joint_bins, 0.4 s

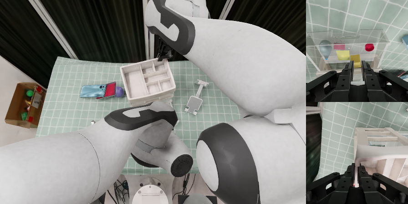R joints 9 23 3 -95 16 115 31, 628 -62 247, -9 26 -96, -95 -31 0, 5. L joints -10 5 -40 -147 68 140 9, 349 -48 118, 53 23 -82, -32 95 6, 16. Camera 166 -40 848, 38 0 -93, 3 -100 1

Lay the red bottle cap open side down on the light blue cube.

128 128 128 128 128 128 128 1 133 145 141 134 153 130 121 47
